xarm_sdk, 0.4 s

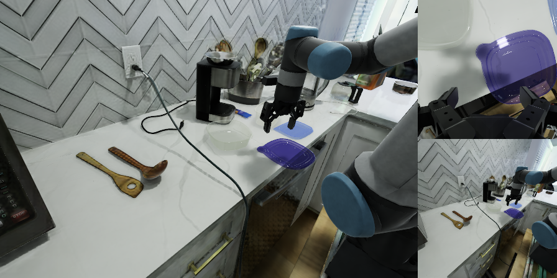R 368 -79 121, 0 0 -100, -42 -91 0, 85. Camera 86 547 477, 58 -61 -54, -70 -71 5
arm.set_servo_cartesian([368.2, -78.6, 121.0, 179.8, 0.2, -24.8])
arm.set_gripper_position(850)

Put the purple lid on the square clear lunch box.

arm.set_servo_cartesian([351.8, -67.2, 42.2, 179.6, -0.1, -7.2])
